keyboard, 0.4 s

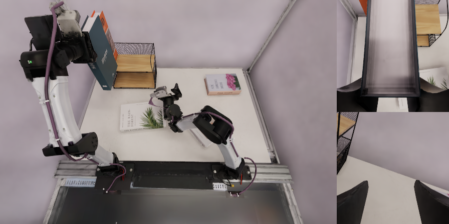R 8 662 546, -4 -27 96, 89 -45 -9, 69. L -313 397 495, 2 45 89, 100 1 -2, 36. Camera 845, -1 87 50, 100 1 0

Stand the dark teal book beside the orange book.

L> a1 w49 i2 x11
